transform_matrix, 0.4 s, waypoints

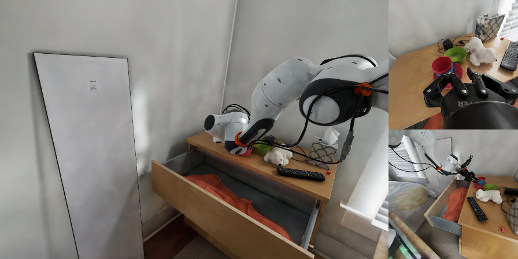R 701 -235 87, -2 -87 -49, -97 13 -19, 41. Camera 172 595 507, 71 -60 -36, -62 -78 7
matrix: -0.229 -0.973 -0.022 0.701 -0.469 0.130 -0.874 -0.235 0.853 -0.190 -0.486 0.087; gripper: 0.041

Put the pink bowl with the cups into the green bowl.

matrix: -0.235 -0.972 -0.029 0.691 -0.487 0.144 -0.862 -0.234 0.841 -0.188 -0.507 0.086; gripper: 0.020
